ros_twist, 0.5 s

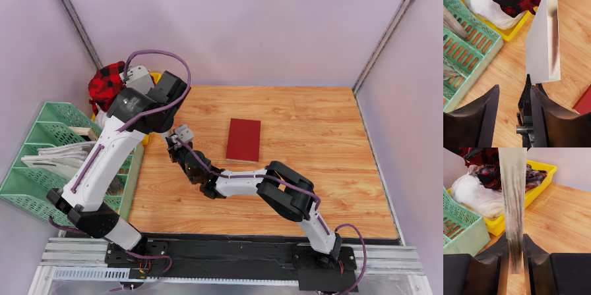R 339 209 183, 82 57 8, 58 -82 -6, 15. L 297 232 350, 69 46 -56, 57 -82 2, 32. Camera -168 13 939, 53 2 -85, 3 -100 -1

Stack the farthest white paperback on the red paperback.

right_twist: {linear: {x: 0.047, y: -0.118, z: 0.033}, angular: {x: 0.20, y: 0.64, z: 0.12}}
right_gripper: {position: 0.000}
left_twist: {linear: {x: 0.044, y: 0.151, z: -0.064}, angular: {x: -0.14, y: 0.00, z: 0.50}}
left_gripper: {position: 0.031}
